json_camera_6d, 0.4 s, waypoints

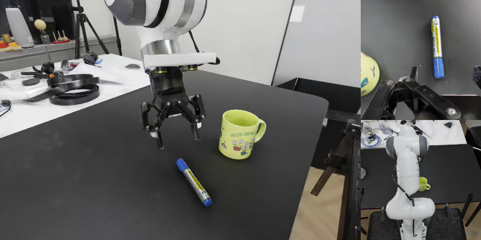R -2 53 430, 20 98 -4, -92 18 -36, 82. Camera 323, 2 -86 -50
{"arm": {"position": [-0.002, 0.053, 0.430], "rotation": [0.348, -0.109, -0.931, -0.915, 0.177, -0.362], "gripper": 0.082}}

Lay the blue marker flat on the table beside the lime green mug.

{"arm": {"position": [0.001, -0.012, 0.398], "rotation": [0.351, -0.101, -0.931, -0.912, 0.189, -0.364], "gripper": 0.088}}
